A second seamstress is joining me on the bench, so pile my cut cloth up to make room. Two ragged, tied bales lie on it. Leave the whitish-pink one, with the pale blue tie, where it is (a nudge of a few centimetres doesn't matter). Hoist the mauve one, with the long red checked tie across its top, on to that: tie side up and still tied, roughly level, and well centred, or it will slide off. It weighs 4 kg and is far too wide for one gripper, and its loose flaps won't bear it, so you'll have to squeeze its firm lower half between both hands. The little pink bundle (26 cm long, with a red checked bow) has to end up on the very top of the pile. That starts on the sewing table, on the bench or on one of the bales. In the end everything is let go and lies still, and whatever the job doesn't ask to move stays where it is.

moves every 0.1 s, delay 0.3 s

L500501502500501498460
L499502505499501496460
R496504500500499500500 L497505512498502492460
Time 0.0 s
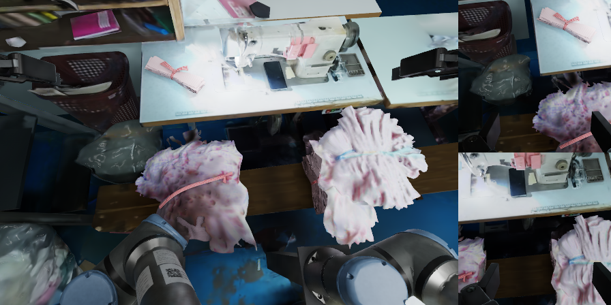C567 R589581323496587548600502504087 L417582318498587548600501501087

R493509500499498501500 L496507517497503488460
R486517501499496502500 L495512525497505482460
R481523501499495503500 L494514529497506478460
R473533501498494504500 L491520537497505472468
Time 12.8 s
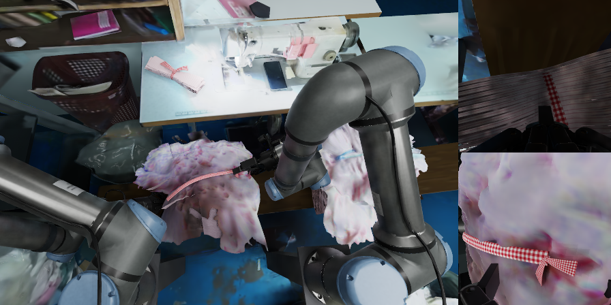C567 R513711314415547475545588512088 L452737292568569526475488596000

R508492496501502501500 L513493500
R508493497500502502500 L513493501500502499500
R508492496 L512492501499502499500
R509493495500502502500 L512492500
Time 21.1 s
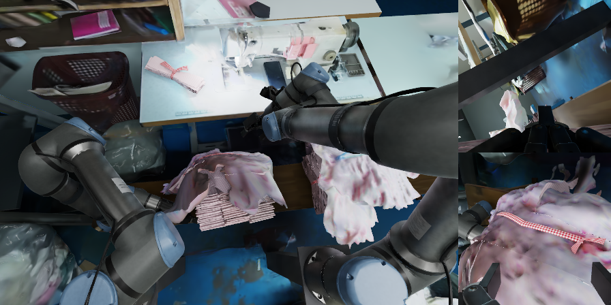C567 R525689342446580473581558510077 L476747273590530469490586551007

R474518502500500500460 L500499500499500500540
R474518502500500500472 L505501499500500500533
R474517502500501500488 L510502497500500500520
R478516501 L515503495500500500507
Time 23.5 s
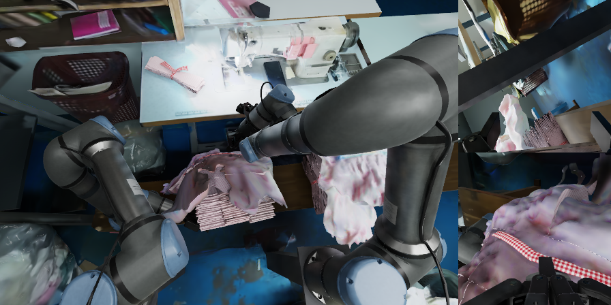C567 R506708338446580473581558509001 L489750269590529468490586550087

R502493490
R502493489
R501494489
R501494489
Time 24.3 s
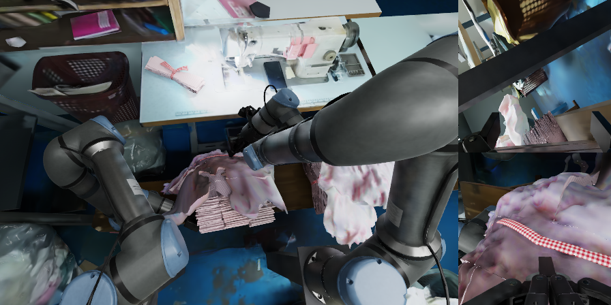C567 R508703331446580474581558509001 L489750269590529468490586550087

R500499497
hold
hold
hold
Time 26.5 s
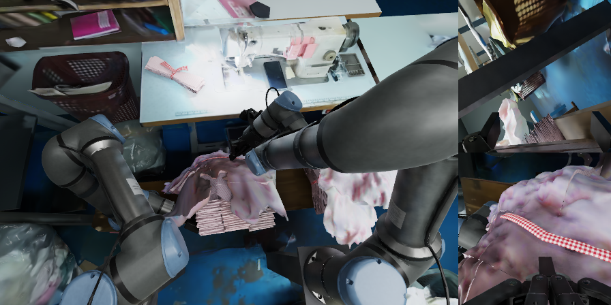C567 R508701327446580474581558509001 L489750268589532468489584554087

R500496490 L500502497503501502500
R500496491 L500501497504501501500
R500496491 L499501498503501501500
R500497492 L499501498503501501500
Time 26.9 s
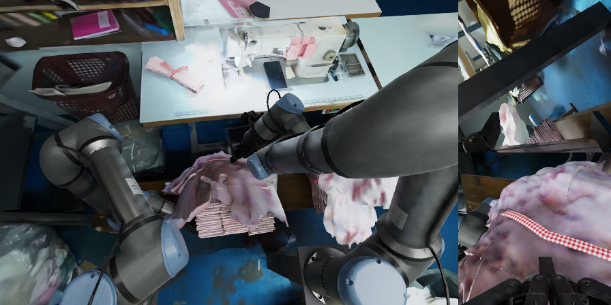C567 R509700324446580474581558509001 L489751267588535468488581557087

R500498494 L499501499
R500498495 L500501499502501501500
R500499497
R500499498
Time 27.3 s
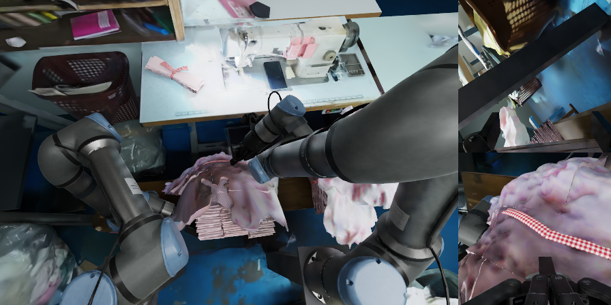C567 R509699322446580474581558509001 L489751266587538468488579560087

hold
hold
R500499498
R500499497 L500500499
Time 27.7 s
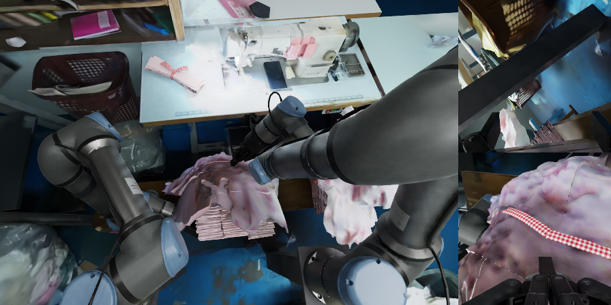C567 R509699321446580473581558509001 L489752266586539468488578561087

R500499496 L499500499
R500499496 L499500498501501500500
R500498495 L499501498
R500498494 L499502497502502500500
R500498494 L498502497501502501500
R500498494 L498503497502502501500
R500498494 L498502497501502501500
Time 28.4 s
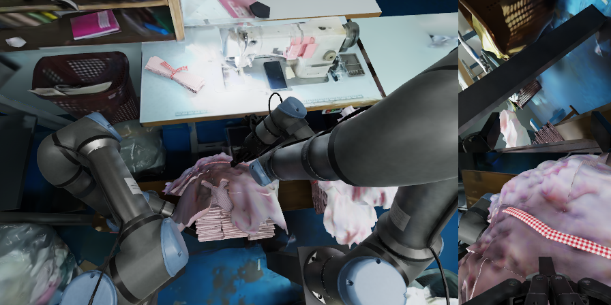C567 R510698320446580473581558509001 L488752265586539467488578562087

R500497494 L498502497
R500498494 L498502497501502500500
R500498494 L498503497501502500500
R500498495 L498502497501502500500
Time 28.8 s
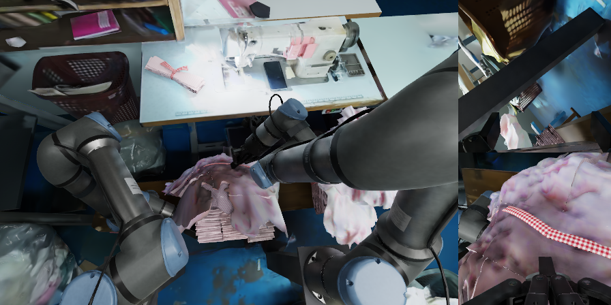C567 R510698318446580473581558509001 L488752264585540466489577563087

R500498495 L498502497501502501500
R500498496 L499501498
R500499497 L499501499
hold
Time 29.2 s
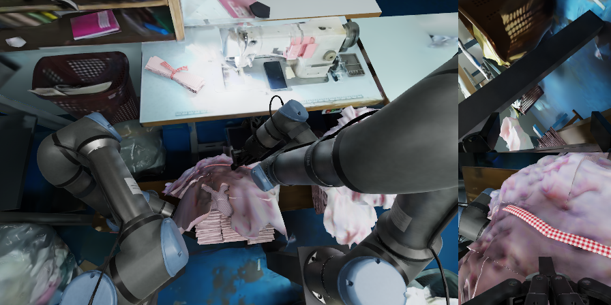C567 R510697316446580473581558509001 L487753263585540465491576564087

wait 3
R500499498 L500501499
R500499497 L500501499501501500500
R500498495 L500501499
R500498494 L500502499502501500500
R500498492 L499503499503500500500
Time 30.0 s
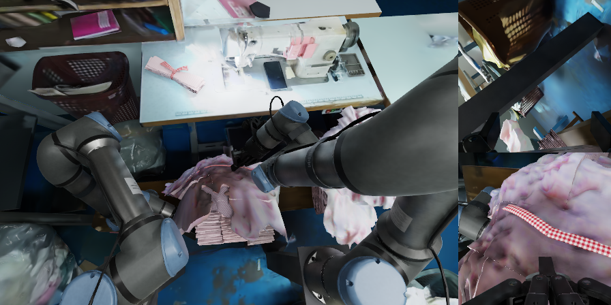C567 R510697315446580473581558509001 L487753263584541464491575565087

R500498492 L499503498503500500500
R500497491 L499502498503501500500
R500497491 L500503498503501500500
R500497491 L500503498503501500500
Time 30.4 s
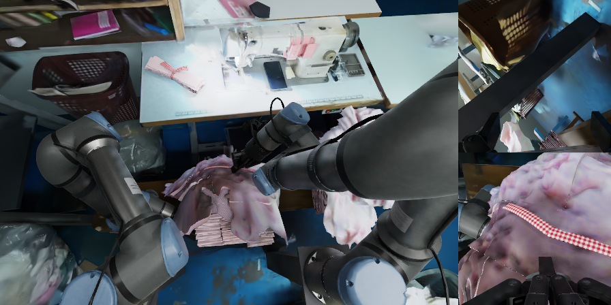C567 R510696313446580473581558509001 L486754263584542465491574567087

R500498491 L499503498503501500500
R501498491 L500502498503501500500
R501498491 L500503498503501500500
R501498492 L500502498
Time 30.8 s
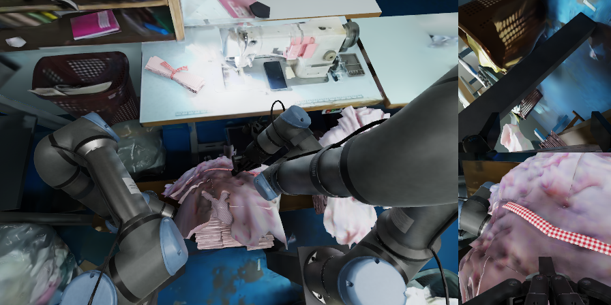C567 R510696310446580473581558509001 L486755262583544466492571570087

R500498493 L499502498502501500500
R500499495 L500502498
R500499496 L500502499502500500500
hold
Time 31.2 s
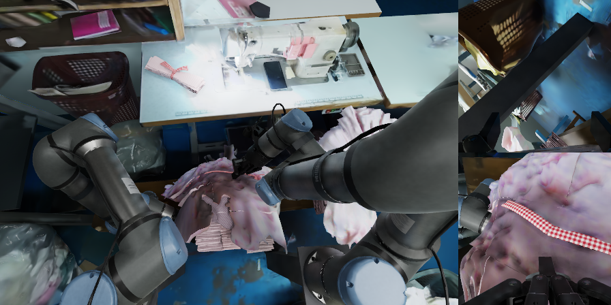C567 R510695307446580473581558509001 L486756262583545466492569572087

hold
hold
hold
hold
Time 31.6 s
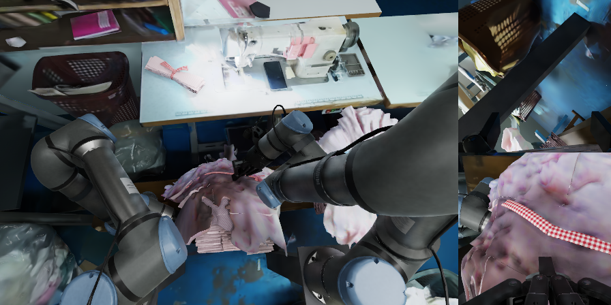C567 R510695306446580473581558509001 L485756262583546467492567573087

R500499498 L501500499
R500499496 L500501499501501500500
R500499495 L500502499
R500499495 L500502499502501500500
R500499494 L500503499502501500500
R500499492 L500503499503501500500
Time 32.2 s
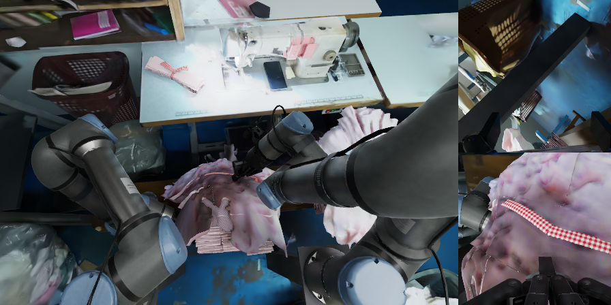C567 R510694305446580473581558509001 L486757261582546467493567574087

R500499492 L500503499
R500499492 L500503499503500500500
R500499493 L501502499
R500499493 L500502499503501499500
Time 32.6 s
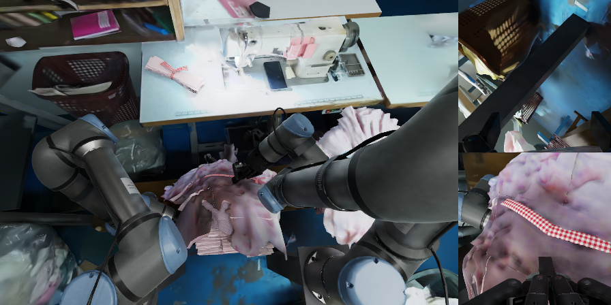C567 R510694303446580473581558509001 L486758261582547467494565576087

R500499493 L500503499
R500499493 L500503500
R500499494 L500502500501500500500
R500499496
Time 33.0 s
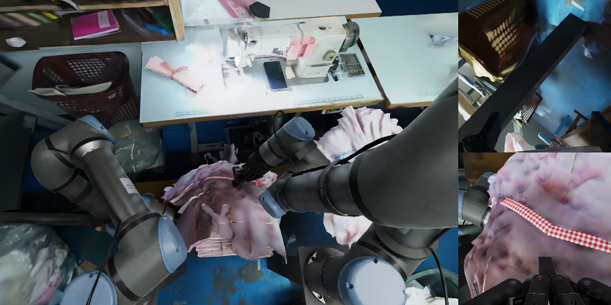C567 R511694300446580473581558509001 L486758260582547468494563578087

R500499498 L500501500502500500500
hold
hold
hold
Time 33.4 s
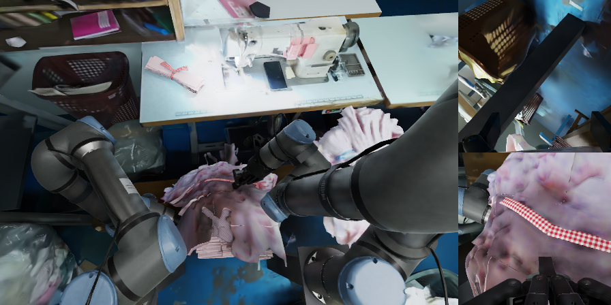C567 R511694298446580473581558509001 L486759260582547468495562579087

hold
R500500499
R500500498 L501500500
R500500496 L501501499501501500500
R500500494 L501502499502501500500
R500500493 L500502499
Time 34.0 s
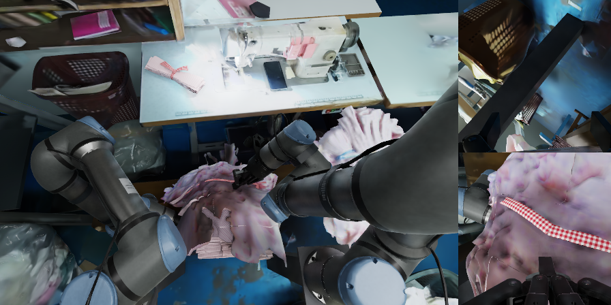C567 R511693298446580473581558509001 L486759260582548468495561579087

R500500493 L500503499503500500500
R500500493 L500503499
R500499493 L500503498503501500500
R500499494 L500502498
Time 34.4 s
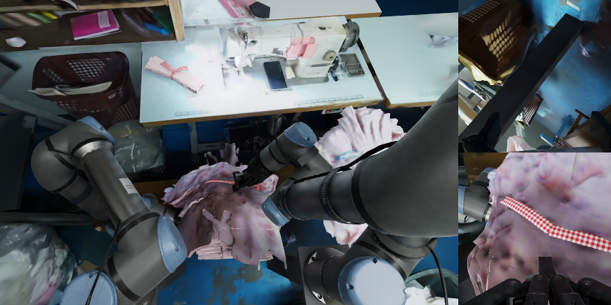C567 R511693296446580473581558509001 L486760260582548469496560580087

R500500494 L500503499503501500500
R500500495 L500502499
R501500496
hold
